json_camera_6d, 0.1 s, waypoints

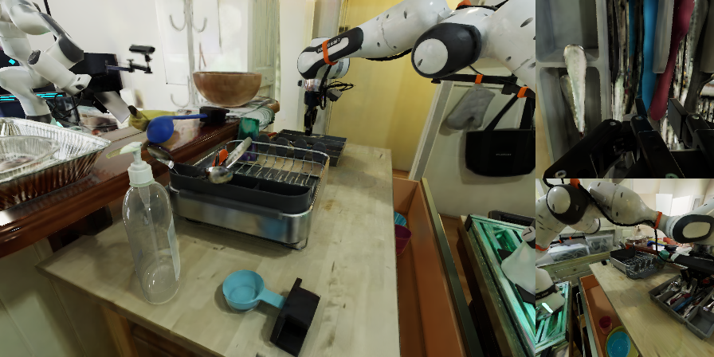R 172 -194 1084, -6 89 46, -36 41 -84, 28. Camera 387, 3 -89 -45
{"arm": {"position": [0.172, -0.194, 1.084], "rotation": [0.929, 0.217, -0.299, -0.364, 0.409, -0.837], "gripper": 0.028}}

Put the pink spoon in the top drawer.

{"arm": {"position": [0.162, -0.178, 1.083], "rotation": [0.905, 0.242, -0.349, -0.421, 0.396, -0.816], "gripper": 0.019}}
